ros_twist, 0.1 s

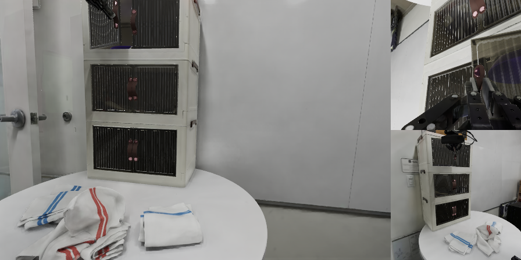R 725 80 671, 55 -51 -67, 68 73 1, 12. Camera 47 -354 347, 98 16 -12, 16 -99 3

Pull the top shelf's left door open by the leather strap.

twist: {linear: {x: -0.004, y: 0.008, z: 0.000}, angular: {x: 0.00, y: 0.00, z: 0.00}}
gripper: {position: 0.000}
